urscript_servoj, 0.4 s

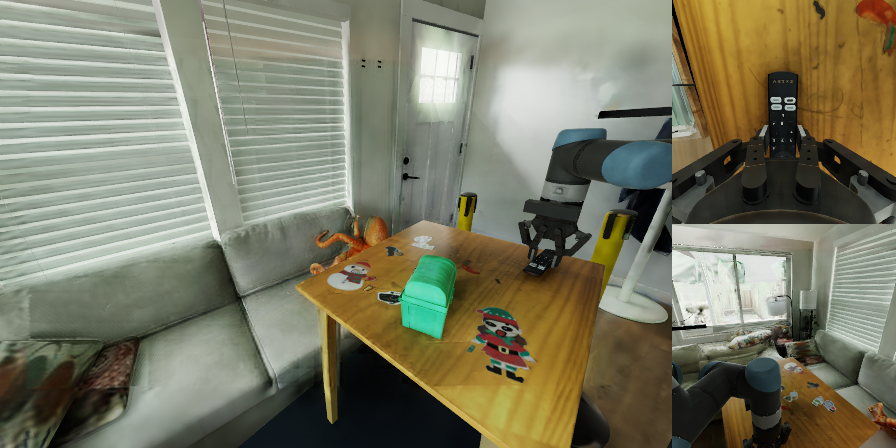R joints -227 -78 133 -144 -90 -130, 381 -212 26, 0 0 -100, 99 -13 0, 34. Camera 342 529 356, 69 -63 -36, -69 -72 -5
servoj([-3.9605, -1.3651, 2.3135, -2.5180, -1.5697, -2.2604])
rq_move(154)

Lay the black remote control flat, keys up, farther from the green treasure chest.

servoj([-3.9598, -1.5531, 2.2141, -2.2292, -1.5696, -2.2596])
rq_move(46)
